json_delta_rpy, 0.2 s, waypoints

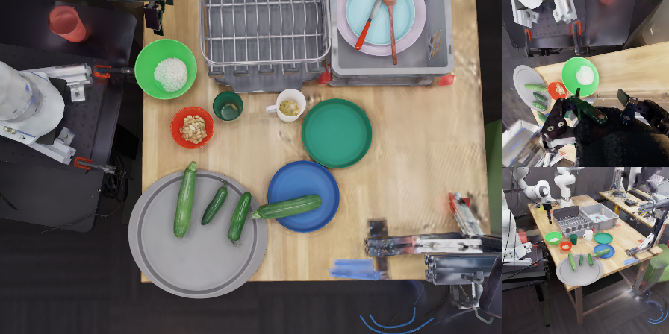R 298 242 160, 0 -32 -95, 3 95 -32, 88. Camera 572 -171 1176, -2 10 -100, 99 16 0

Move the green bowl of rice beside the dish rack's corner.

{"arm": {"position": {"x": 2.1, "y": -3.5, "z": 12.0}, "rotation": {"roll": -1.3, "pitch": 0.4, "yaw": 1.5}}}
